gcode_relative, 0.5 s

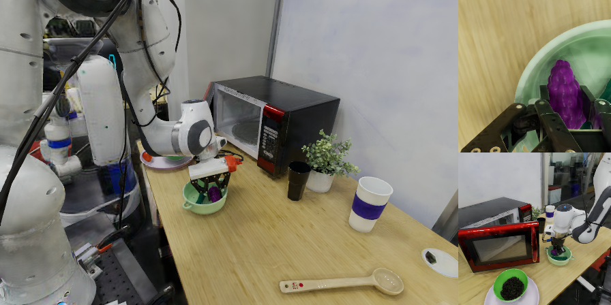R 478 51 26, 9 -14 -99, -85 51 -15, 38. Camera 56 -472 596, 59 63 -50, 74 -68 1

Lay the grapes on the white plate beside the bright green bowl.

G91 G1 X-3.5 Y4.9 Z26.2 A0.1 B-0.2 C0.0 S0.0
